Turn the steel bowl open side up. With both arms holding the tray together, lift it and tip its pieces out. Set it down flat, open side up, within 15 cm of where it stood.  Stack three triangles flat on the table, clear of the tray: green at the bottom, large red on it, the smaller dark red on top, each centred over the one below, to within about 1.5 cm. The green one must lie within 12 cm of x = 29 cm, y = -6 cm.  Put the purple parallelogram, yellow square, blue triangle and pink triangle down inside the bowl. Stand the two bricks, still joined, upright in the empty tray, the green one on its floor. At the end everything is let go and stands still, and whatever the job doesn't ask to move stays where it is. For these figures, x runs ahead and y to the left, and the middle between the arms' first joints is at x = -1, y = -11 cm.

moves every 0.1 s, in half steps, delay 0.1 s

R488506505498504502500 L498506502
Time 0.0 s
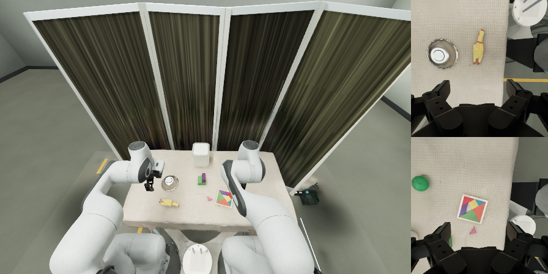C546 R547710359500600499502499400085e547626241 L423712359499600498497498400085e422627242

R476512511498506504500 L498512506500496500500
R443530527494516508500 L495528514502490498500
R420544540491524512500 L491540520502488498500
R398556551487526513460 L489554525502486498500
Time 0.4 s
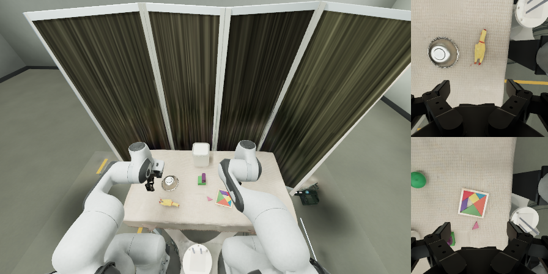C546 R540714362495600497493496400085e547624247 L422715360500600498501498400085e423626244

R394556555487530515460 L489558529502484498500
R390554553487530515460 L489564533502482496470
R392554551487528513460 L487566533502482496470
R390556553485526513460 L485568533502482496474
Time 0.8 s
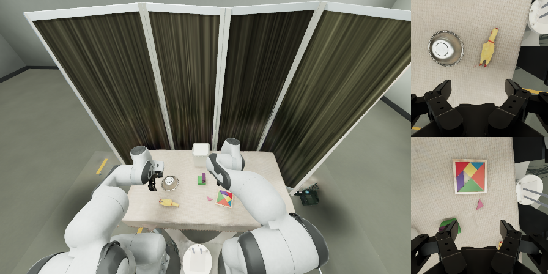C546 R517727372483598489472485405059e545619270 L420728366502600500514499401077e423622255

R388558555485526513460 L487566533502482498482
R392558555482528511460 L488566535502482498491
R392556553482528511462 L488566535502482496500
R390554553482526511471 L486568535502482496500
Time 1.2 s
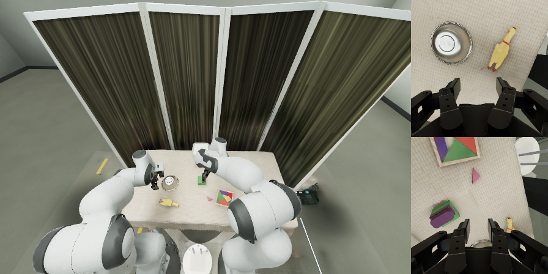C546 R494739382472594482455470416024e541621294 L417742373504600501527500404055e423619270

R390556555482526511480 L486566535502482496500
R390558553480526509489 L488566535502482496500
R388558553478526509500 L488566535502482496500
R390556553478524509500 L487564533502484496500
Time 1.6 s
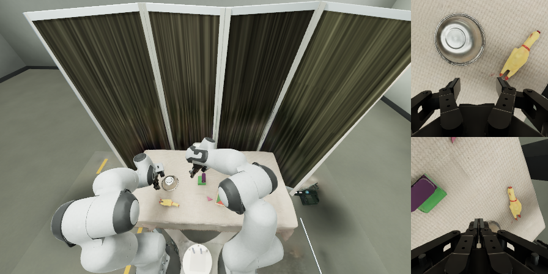C546 R471751392461589475442456431001e535631316 L414756379506600503540500408055e421619288

R390556555478524509500 L489560531502484496500
R400550551476524507500 L491550526502486496500
R408546546476522507499 L491542522502486498500
R439528533484514505499 L495528516500490498500
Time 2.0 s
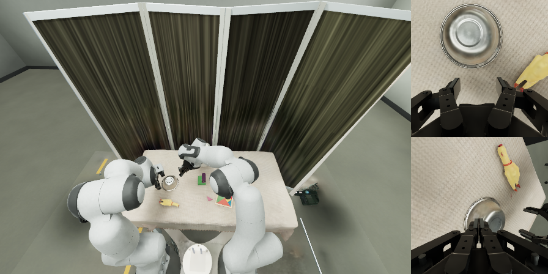C546 R451762401453583470435444449001e529644332 L412766384508600505549500413055e420622302

R463518520492508504499 L499518512
R486502507 L500508506
R496500502 L500504502
hold
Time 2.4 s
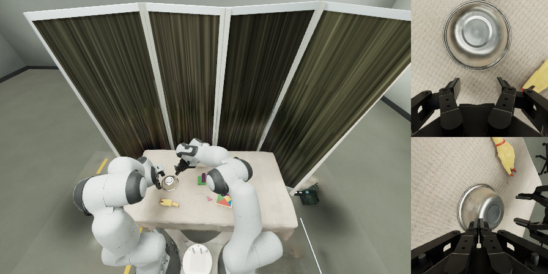C546 R442766406448579468433438458001e526653339 L411771387509599505553499415055e420624308

hold
hold
R502512502 L502512502
R504522504 L504522506
R504534506 L504536508
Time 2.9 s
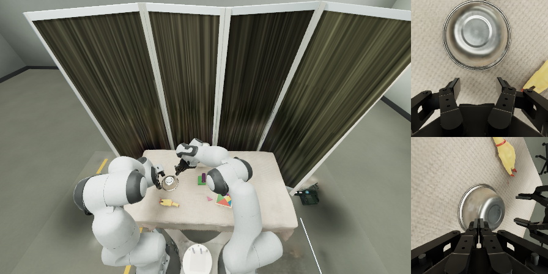C546 R443767406448579467433438458001e525654339 L412772387509599505553499415055e420625309

R502540506 L504542510
R496538502 L504540508
R492534498 L506534508
R486522495 L510520508
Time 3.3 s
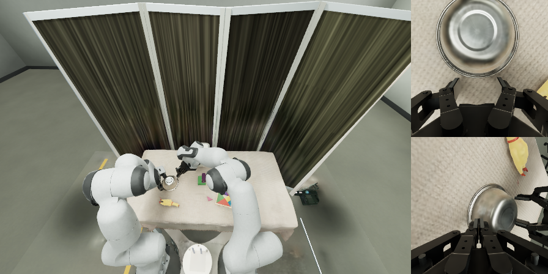C546 R443775406448579467433438458001e525658342 L413780388509599505553499415055e420628317

R484514495 L512514507
R484506495 L514506509
R484502493 L515502511
R486492493504500494499 L510498510506498494500
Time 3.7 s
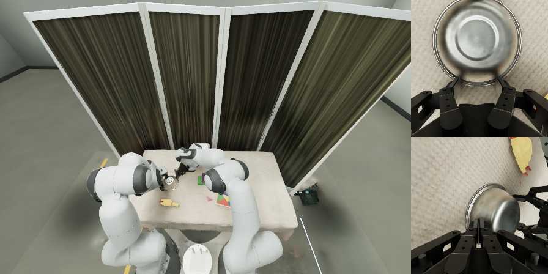C546 R441778405448579467433438458001e523659342 L415783389509599505553499415055e420630320

R481486487505500488499 L512498509509500488500
R475472481509500482499 L510494506515500479500
R475468479513498477499 L510492506517500473500
R473464477515498475499 L512492505520502467500
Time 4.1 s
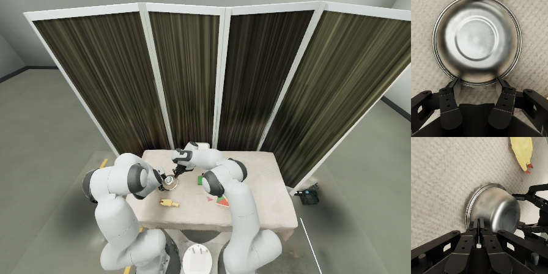C546 R439774404456586473427448455001e520655338 L414783389518598512554500416055e415630320

R471462477515500473499 L510490508522502465500
R469464475515500473499 L510490508522502463500
R467466474515500473499 L510488508522502465500
R463470472513500477499 L508490506522502467500
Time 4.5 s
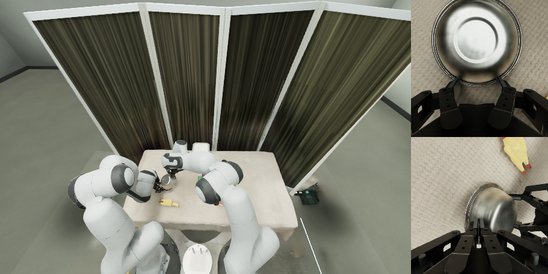C546 R434765401474595483420469449001e513648328 L413782388540588525554500416055e403631317

R463474472513500479499 L508490506521500469500
R461480472511500481499 L506490506519500471500
R459482470509502484499 L504490506519502473500
R454488468505502486499 L502492504517502475500
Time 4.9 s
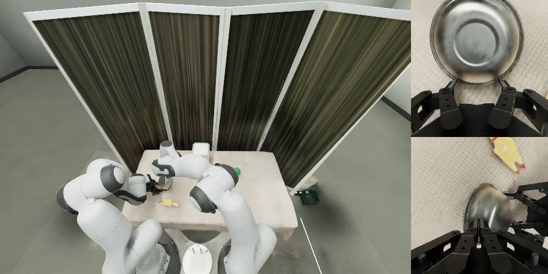C546 R428758397488599493416486447001e507646321 L412782388557574536554500416055e393634316

R457494470505500488499 L502494504515502475500
R461500472504500492499 L502494504511502481500
R465504474504500494499 L502496502509502486500
R469504477 L500496502506502490500
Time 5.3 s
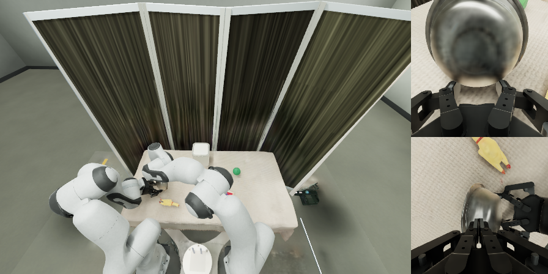C546 R419754392495600497415495447001e503646317 L411782387566562542554500416055e386637315

R467504476 L500496502506502490500
R471506479 L500496502504502492500
R477506481e477512489 L500496502504500494500
R487500489e483506487 L500494502
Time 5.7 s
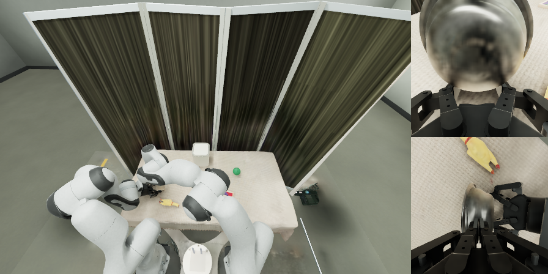C546 R413753388496600498415496447001e500647316 L411782387569557544554500416055e383639315

R494492492 L502494502
R502474500 L500494502
R506456506
R519464511496500504523
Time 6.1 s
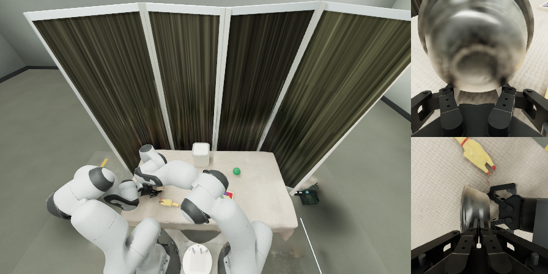C546 R412750387496600498415496447001e499647314 L411782387570556544553500415055e382639315

R529488517494500508523
R533510520492500510533
R525508513494498508525
R506498500498498504517
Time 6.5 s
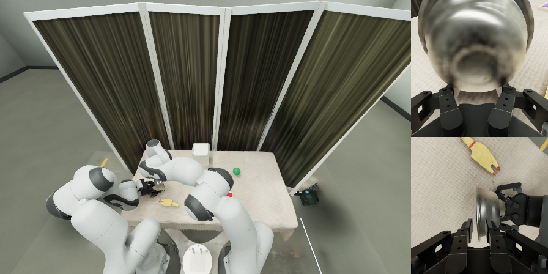C546 R418747391492599494416490447025e503644315 L411781387570556544554500416055e382639315

R500498496500500502508
R498500496
hold
hold
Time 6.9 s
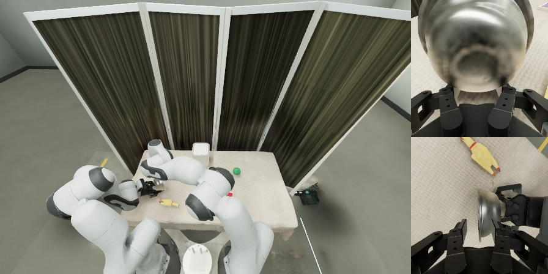C546 R418747390490599493416488447037e504644315 L411781387570556544554500416055e382639315

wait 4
R498504500
R498508500
R496516502498496502500
R496524502498494502500
R496520504
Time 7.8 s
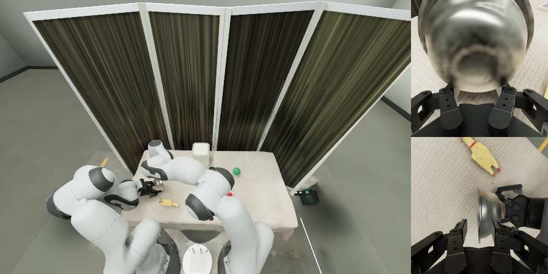C546 R418749390490599493417487446037e503644316 L411781387570556544553500416055e382639315

R496512504
R494502500500498502463
R496502502500500502463
R498502502498500500466
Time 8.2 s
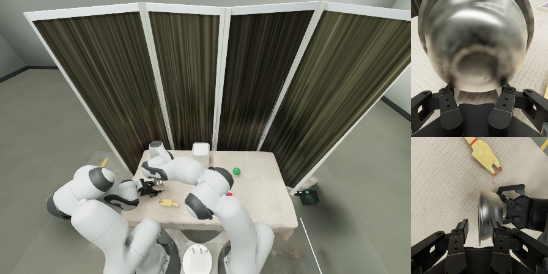C546 R417751391489599492418487445029e503645317 L411781387570556544553500416055e382639315

R500502500498500500475
R498502500500500500484
R498502502500500500493
hold
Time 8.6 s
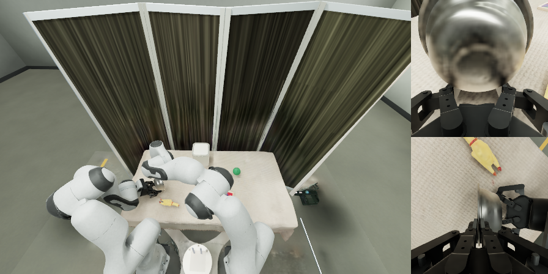C546 R417751391489599492418486445003e503645317 L410781387570556544554500416055e382639315

hold
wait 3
R504496502
R506490504
R512480507 L500498500
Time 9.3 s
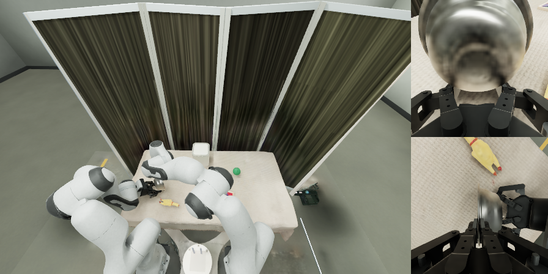C546 R418751391489599492418486445003e503645317 L411781387570556544554500416055e382639315

R516470509 L496496498
R512470503504482508497 L477478487
R502476498509466518497 L463460478
R496486492511452526497 L455444470
